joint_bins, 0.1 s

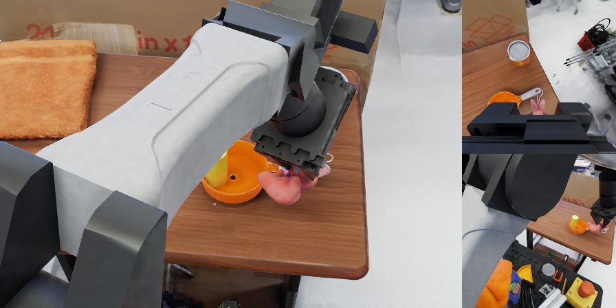R joints -18 129 114 -45 8 2, 488 -183 97, 42 -29 -86, -40 -91 11, 22. Camera 83 -163 624, 62 9 -78, 15 -99 0

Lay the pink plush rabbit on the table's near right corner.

126 130 118 139 128 127 62
